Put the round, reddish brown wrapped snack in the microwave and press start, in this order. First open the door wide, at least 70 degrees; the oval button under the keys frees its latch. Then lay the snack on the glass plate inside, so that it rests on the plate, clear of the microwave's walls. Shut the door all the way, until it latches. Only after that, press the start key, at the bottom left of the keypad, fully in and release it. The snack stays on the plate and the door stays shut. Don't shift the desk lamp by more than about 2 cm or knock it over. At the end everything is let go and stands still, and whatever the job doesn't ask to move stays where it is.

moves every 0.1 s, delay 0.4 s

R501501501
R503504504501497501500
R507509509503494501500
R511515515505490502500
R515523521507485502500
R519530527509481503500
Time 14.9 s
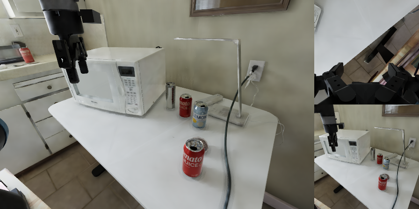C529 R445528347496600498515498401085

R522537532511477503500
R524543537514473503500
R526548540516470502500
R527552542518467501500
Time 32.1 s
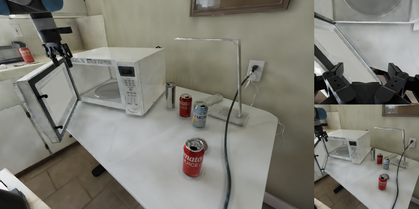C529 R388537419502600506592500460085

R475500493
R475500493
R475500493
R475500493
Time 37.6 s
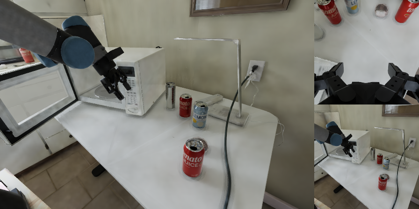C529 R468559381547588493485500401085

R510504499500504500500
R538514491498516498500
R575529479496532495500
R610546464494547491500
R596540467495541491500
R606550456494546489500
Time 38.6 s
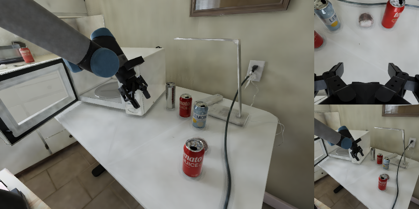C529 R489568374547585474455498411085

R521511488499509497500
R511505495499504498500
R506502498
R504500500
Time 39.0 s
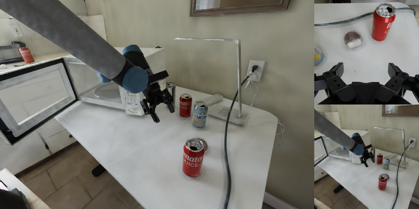C529 R509580363543579456429499430085

R502499500
hold
hold
hold
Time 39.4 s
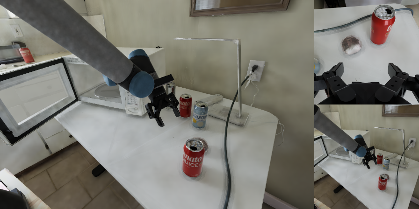C529 R513582361542578453425500434085

hold
R511507497498504499500
R537524489492513494500
R560542480486521490500
R565548477484523488500
R552540481486518490500
R534528487491512494500
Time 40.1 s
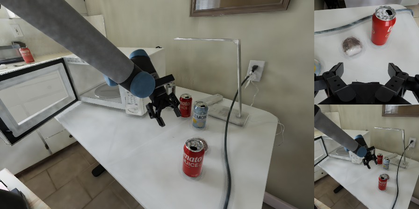C529 R514582361542577452424500435085

R518516492494506497500
R509509496497503499500
R504505497
R501503498
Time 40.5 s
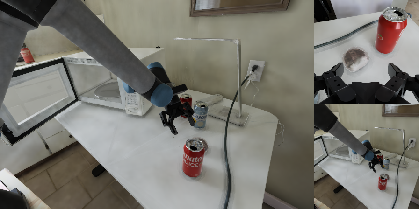C529 R528591356538567437415500448085

R500502499
hold
hold
hold
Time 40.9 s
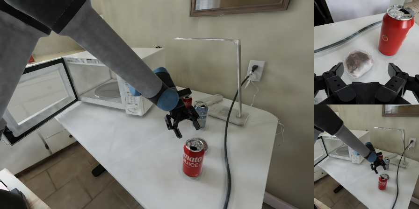C529 R531594355537564433413500451085

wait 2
R505502500
R510505500
R515507500
R519509500
R516508500
R514511497
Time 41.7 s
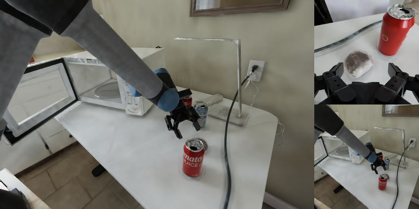C529 R532595355537564433413500452085

R511513493
R510516490
R509518488
R509519487
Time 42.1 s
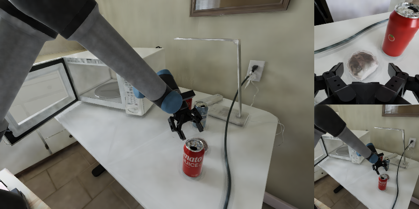C529 R535597355537564433413499451085

R508519487
R506517488
R505516489
R503512492500500500460
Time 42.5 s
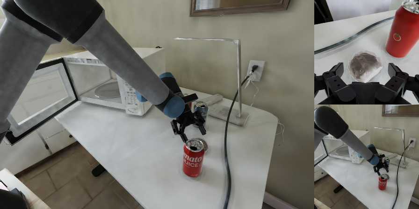C529 R538600353537564433413500451085

R502509494500500500460
R501506496500500500460
R500504497
R500503498500500500460
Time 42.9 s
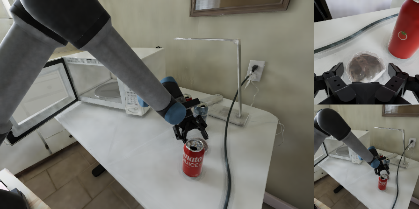C529 R540604350537564433413500451085

R499503498500500500460
R499500499500500500460
R499496499500500500460
R494493501502496502490
